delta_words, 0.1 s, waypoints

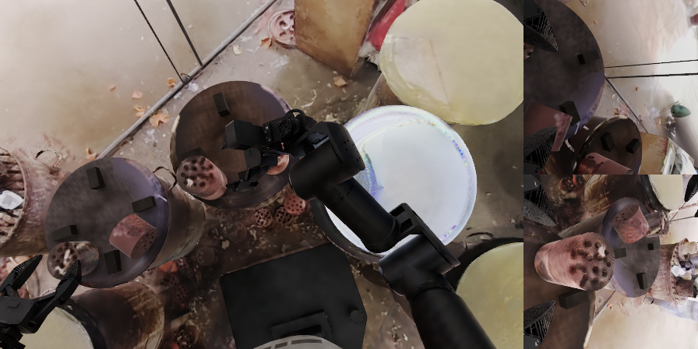R -167 696 156, -76 64 -12, -15 0 99, 92. L -540 653 -57, 8 59 81, 100 0 -10, 92. Camera 857, -10 98 19, 100 10 0

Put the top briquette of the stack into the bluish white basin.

R left 17 down 16 near 4 tipaway 0
